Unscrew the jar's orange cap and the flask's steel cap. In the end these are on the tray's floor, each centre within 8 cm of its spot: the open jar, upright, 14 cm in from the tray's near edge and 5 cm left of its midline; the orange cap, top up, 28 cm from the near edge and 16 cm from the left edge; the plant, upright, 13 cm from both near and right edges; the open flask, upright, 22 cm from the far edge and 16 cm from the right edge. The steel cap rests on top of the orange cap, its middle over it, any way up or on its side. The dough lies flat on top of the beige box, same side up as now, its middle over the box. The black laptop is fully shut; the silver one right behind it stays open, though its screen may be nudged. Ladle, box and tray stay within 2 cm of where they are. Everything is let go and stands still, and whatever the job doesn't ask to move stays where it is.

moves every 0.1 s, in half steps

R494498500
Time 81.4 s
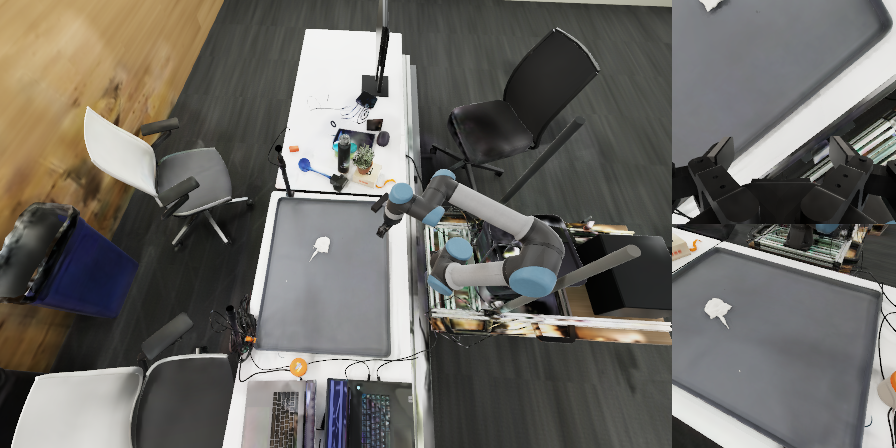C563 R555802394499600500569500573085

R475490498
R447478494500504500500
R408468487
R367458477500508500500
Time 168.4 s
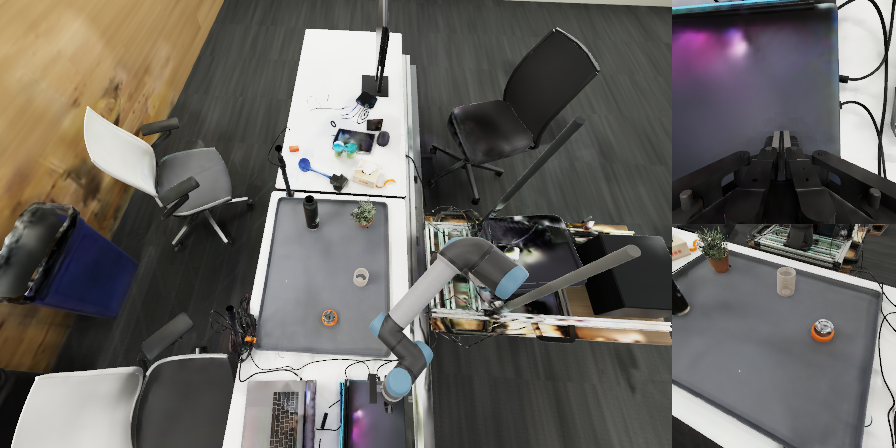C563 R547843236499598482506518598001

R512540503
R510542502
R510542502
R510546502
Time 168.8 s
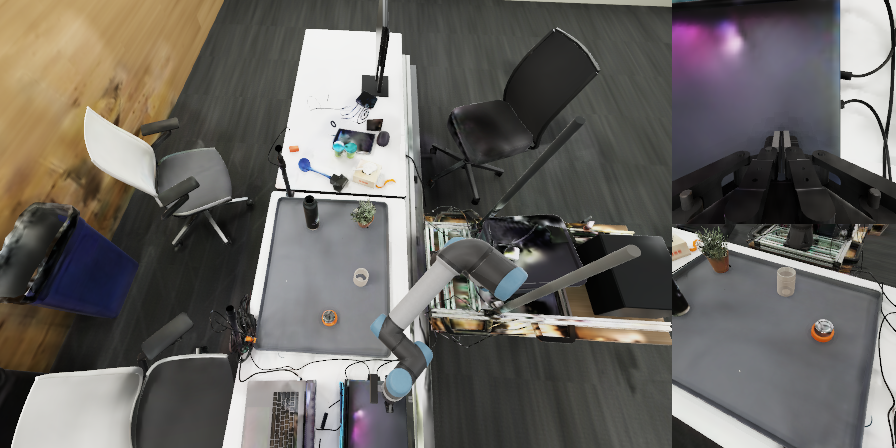C563 R549848236499598482506518598001

R510546502
R510542502
R508540501
R508536501
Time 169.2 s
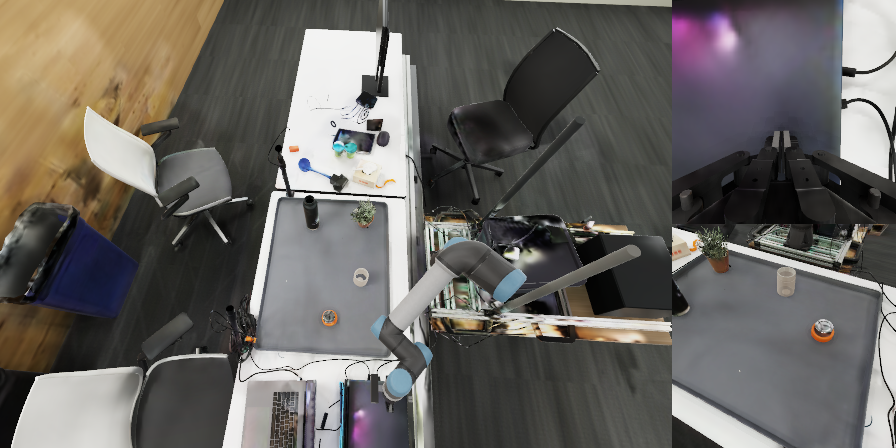C563 R550853236499598483506518598001

R506534500
R506532502
R506530502
R504528501
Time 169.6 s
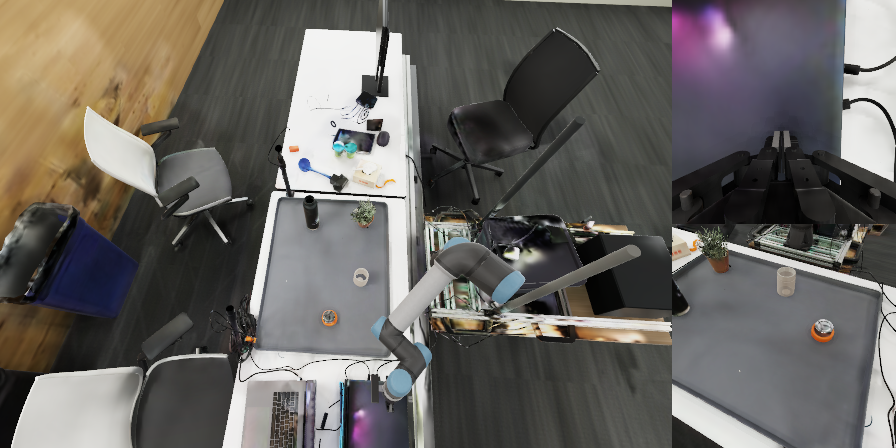C563 R550856236499598483506518598001

R504526501
R504524501
R504520501
R501518503
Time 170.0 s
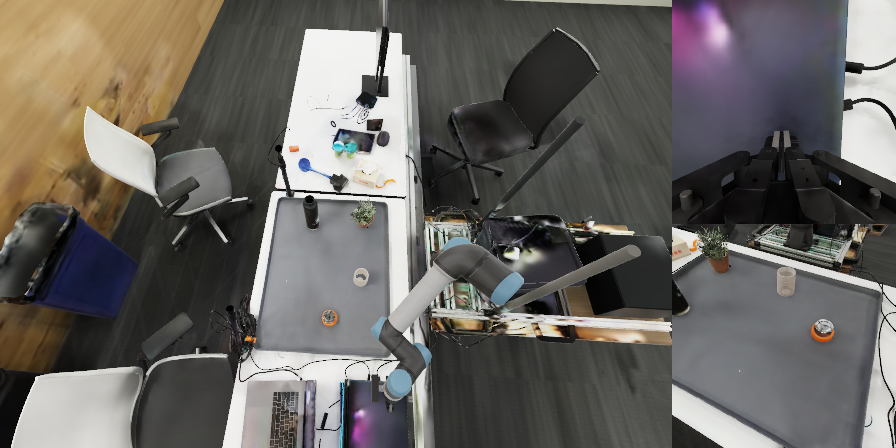C563 R551859236499598483506518598001

R501518503
R501516503
R501516503
R501514503
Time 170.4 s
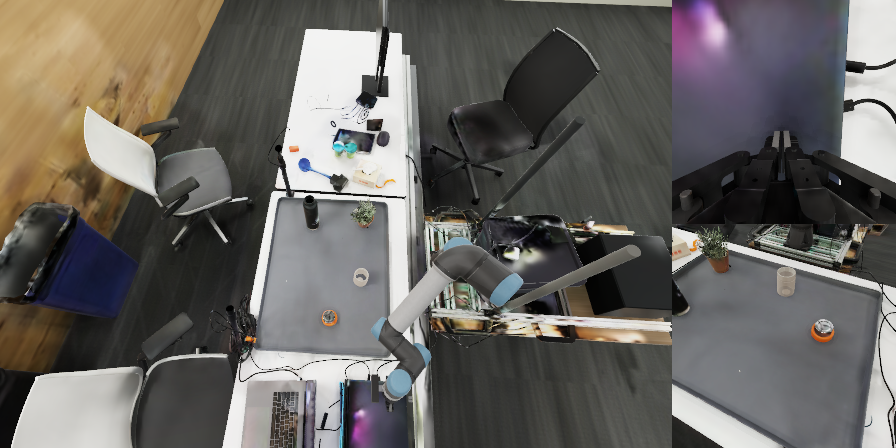C563 R551861236499598483506518598001

R501512503
R501512503
R501510503
R501510503
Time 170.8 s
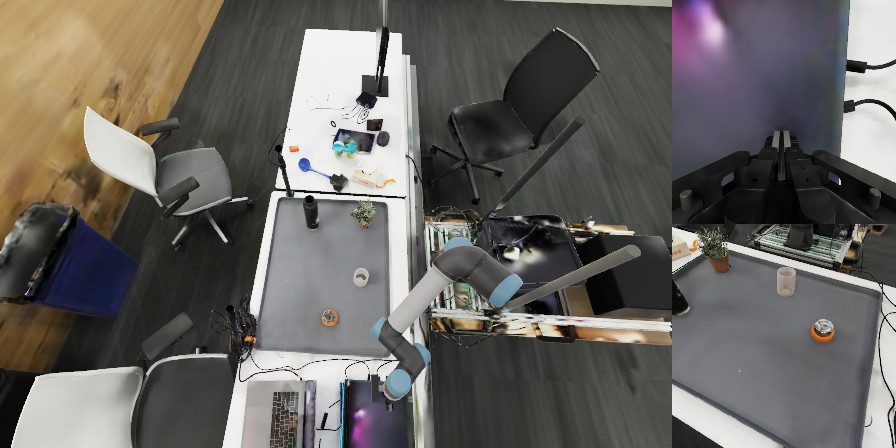C563 R551862236499598483506518598001

R501510503
R499510502
R499510502
R499510502
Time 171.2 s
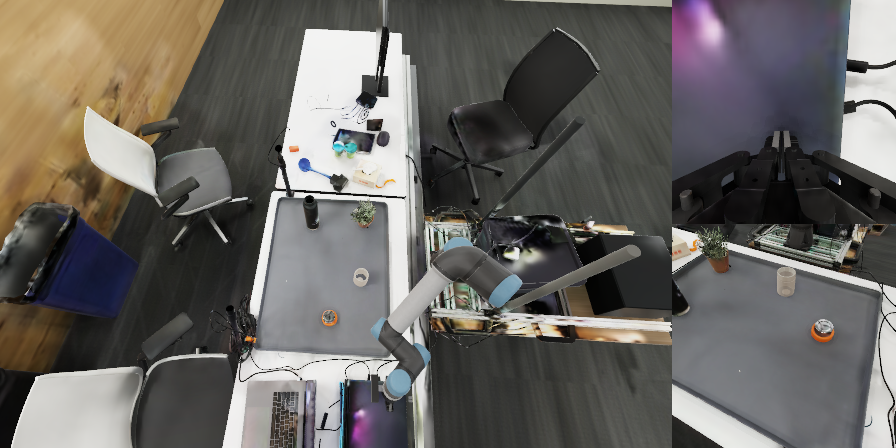C563 R551863236499598483506518598001

R499510502
R501510503
R501510503
R501508503
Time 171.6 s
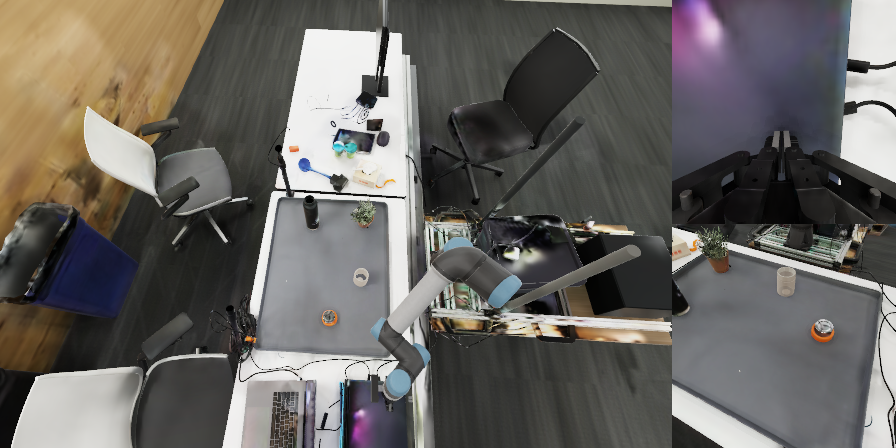C563 R551864236499598483506518598001

R501506503
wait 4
R499504502
R499504502
R499506502
R500500500
hold
R502498501
R501496503
R501496503
R501494503
R501492503
R501490503
R501490503
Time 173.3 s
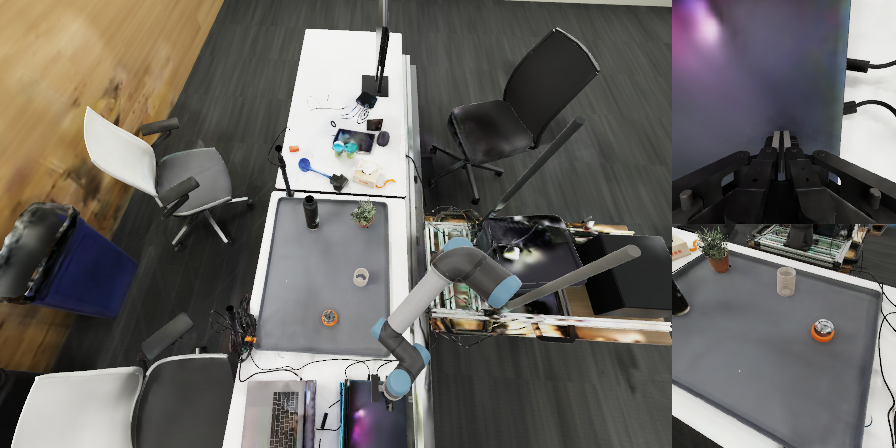C563 R551864236499598483506517598001

R499478502
R499466502
R498438499499500502521
R498412499499500502521
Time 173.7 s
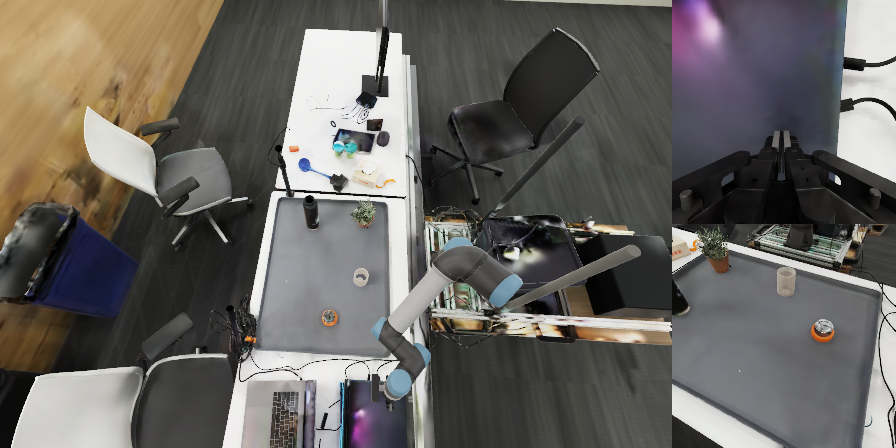C563 R551862236499599483506517598001

R498392499499500502540
R498376499497500501540
R498384499497500501540
R498396499497500501540
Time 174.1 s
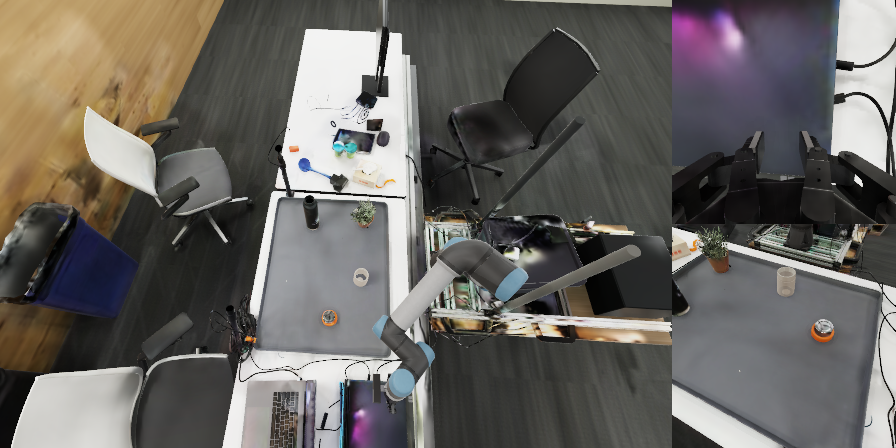C563 R551850236499599483506517598037

R498424499497500501540
R498448499499500502540
R498466499499500502536
R496476499500500500526
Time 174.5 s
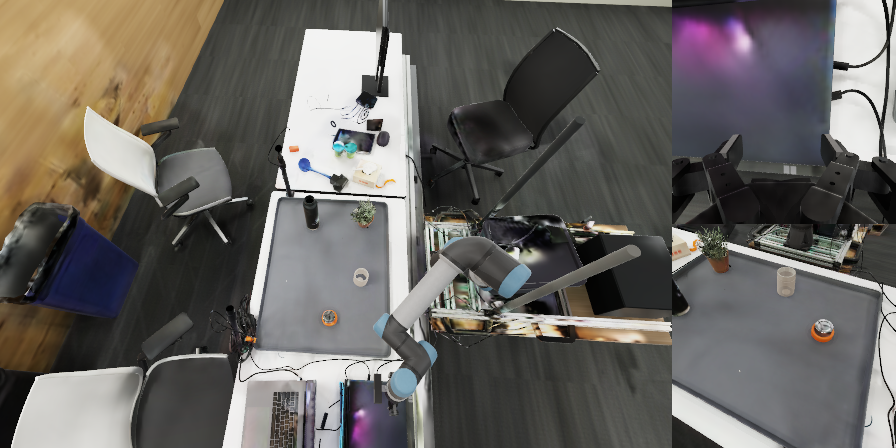C563 R551844236499599483506517598074

R498482499500500500515
R498484499497500501506
R498486499
R497490501
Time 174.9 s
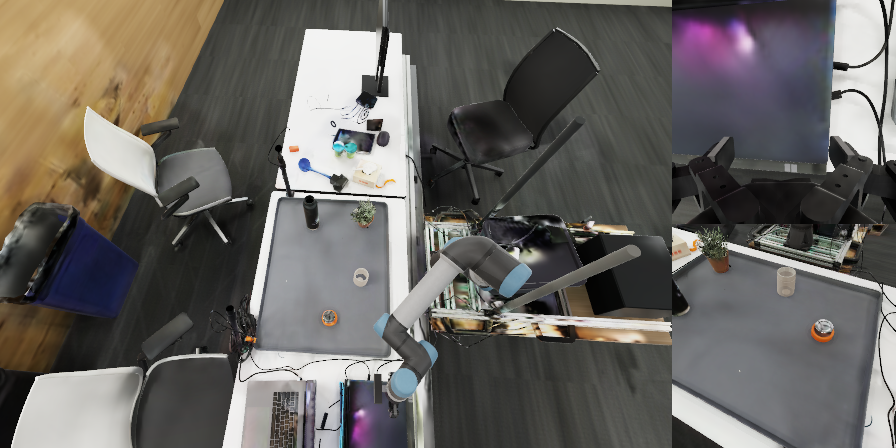C563 R551842236499598483506517598084

R497494501
hold
hold
R499506502
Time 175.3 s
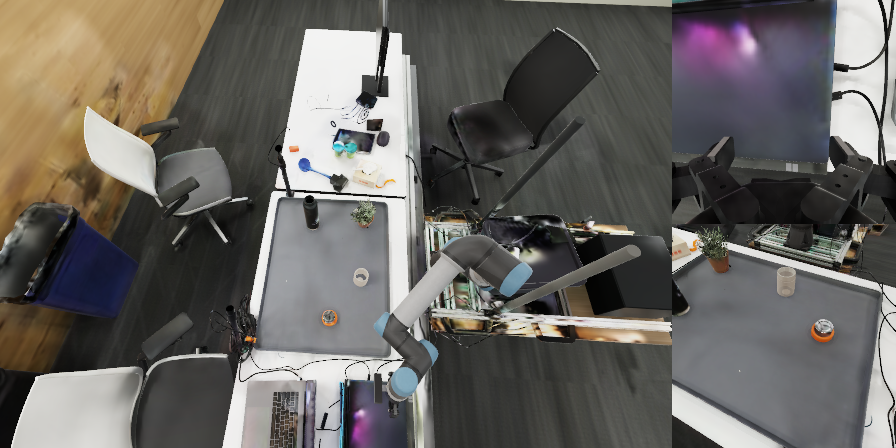C563 R551841236498598482506518598084

R500506500
R500504500
hold
hold
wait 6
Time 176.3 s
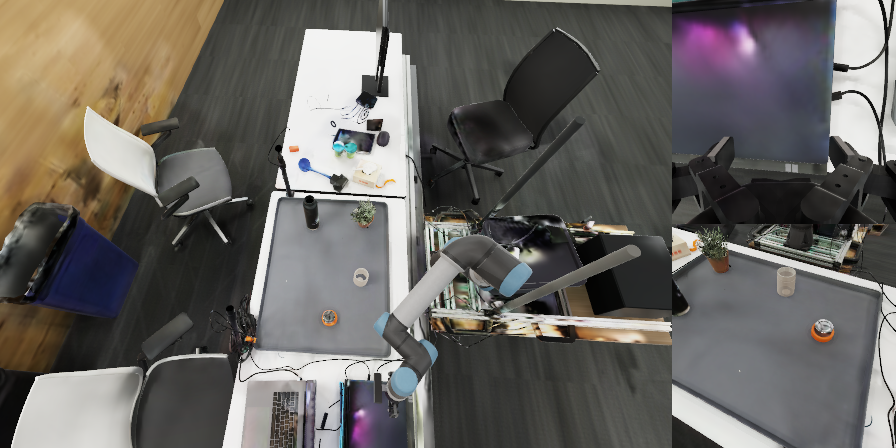C563 R551842236498598482506518598084

hold
hold
hold
hold
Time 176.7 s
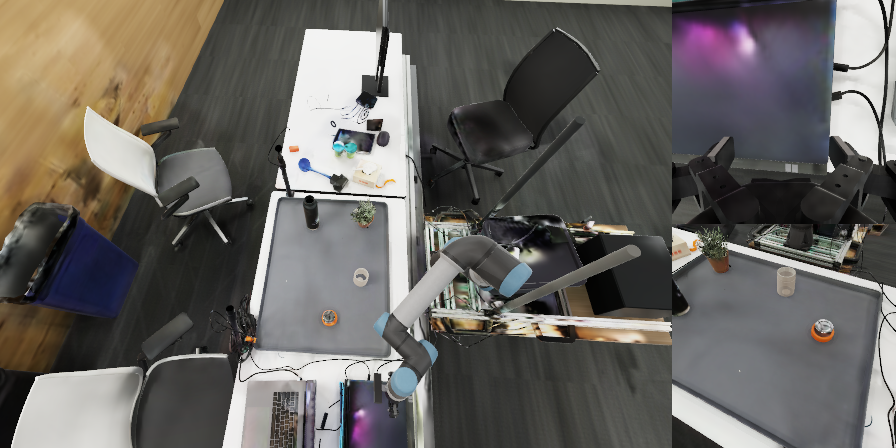C563 R551842236499598482506518598084

hold
hold
hold
hold
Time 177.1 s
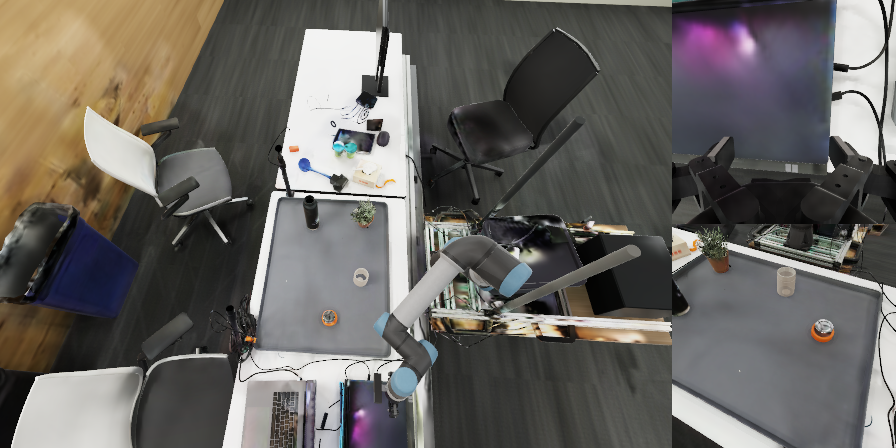C563 R551842236499598482506518598084

done
